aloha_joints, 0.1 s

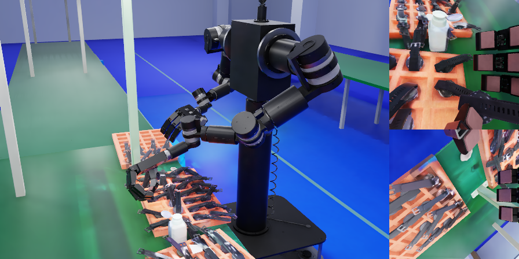R joints 84 -61 -114 -99 -28 -22 20, 325 -243 163, 14 75 -64, 99 -8 12, 80, tips -30 89 162, -5 172 196, -9 197 172, -7 217 144. L joints 35 102 150 40 38 -58 128, 624 223 110, 41 -31 -86, -55 -83 4, 37, tips -23 -98 158, -25 -143 158, -39 -155 128, -37 -172 100. Camera 940 1680 945, -32 -88 -34, -94 34 0
[0.609, 1.788, 2.626, 0.699, 0.658, -1.020, 2.236, 0.30, -0.023, -0.098, 0.158, -0.025, -0.143, 0.158, -0.039, -0.155, 0.128, -0.037, -0.172, 0.100, 1.467, -1.056, -1.983, -1.728, -0.485, -0.381, 0.356, 0.69, -0.030, 0.089, 0.162, -0.005, 0.172, 0.196, -0.009, 0.197, 0.172, -0.007, 0.217, 0.144]

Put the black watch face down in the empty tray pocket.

[0.631, 1.788, 2.632, 0.753, 0.662, -1.083, 2.224, 0.30, -0.023, -0.098, 0.158, -0.025, -0.143, 0.158, -0.039, -0.155, 0.128, -0.038, -0.172, 0.100, 1.467, -1.056, -1.983, -1.728, -0.485, -0.381, 0.356, 0.69, -0.030, 0.090, 0.162, -0.005, 0.172, 0.195, -0.010, 0.197, 0.172, -0.007, 0.216, 0.143]
